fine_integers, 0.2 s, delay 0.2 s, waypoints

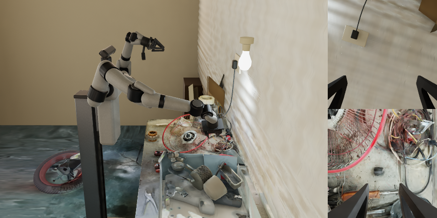R 575 -216 137, 6 48 -88, 99 10 12, 39. L 273 242 498, 93 -2 -36, -9 95 -31, 89. Camera 475 -1756 837, -9 94 -34, 100 10 0
57452,-21552,13730,-18472,-21047,-5965,3882,27330,24192,49786,-2998,19181,-2411,8892

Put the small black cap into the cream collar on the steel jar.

57568,-21787,9136,-18345,-21003,-5832,3938,27330,24192,49786,-2998,19181,-2411,8892
